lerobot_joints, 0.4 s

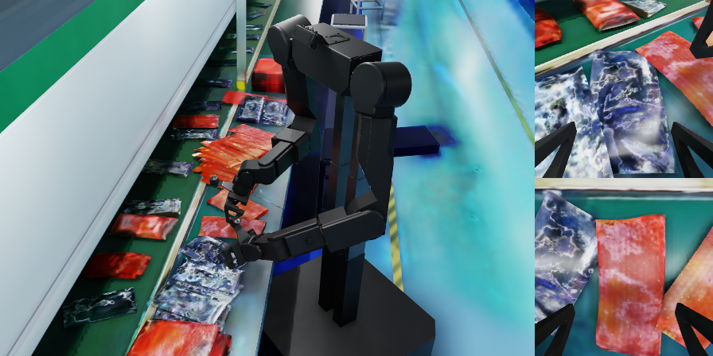R joints 10 0 26 -98 -1 -64 64, 374 -156 92, 28 -20 -94, -63 -77 -2, 99. L joints 11 -12 -34 67 -3 -43 -6, 459 -16 65, 25 -79 -56, -96 -29 -1, 93. Torso joints 0. Base. Camera 1058 1139 1225, -44 -70 -56, -84 54 0
{"right_j1.pos": 10.2, "right_j2.pos": -0.4, "right_j3.pos": 25.6, "right_j4.pos": -97.8, "right_j5.pos": -1.0, "right_j6.pos": -64.3, "right_j7.pos": 64.4, "right_grip.pos": 99, "left_j1.pos": 11.4, "left_j2.pos": -12.2, "left_j3.pos": -34.0, "left_j4.pos": 66.8, "left_j5.pos": -2.7, "left_j6.pos": -43.0, "left_j7.pos": -6.3, "left_grip.pos": 93, "t1.pos": 0.0, "forward.pos": 0.0, "left.pos": 0.0, "turn_left.pos": 0.0}

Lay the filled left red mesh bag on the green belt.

{"right_j1.pos": 9.1, "right_j2.pos": -0.2, "right_j3.pos": 23.3, "right_j4.pos": -93.5, "right_j5.pos": -7.7, "right_j6.pos": -63.0, "right_j7.pos": 59.6, "right_grip.pos": 99, "left_j1.pos": 12.8, "left_j2.pos": -8.4, "left_j3.pos": -35.6, "left_j4.pos": 61.7, "left_j5.pos": -5.0, "left_j6.pos": -40.6, "left_j7.pos": -4.5, "left_grip.pos": 91, "t1.pos": 0.0, "forward.pos": -0.2, "left.pos": -0.2, "turn_left.pos": 0.0}
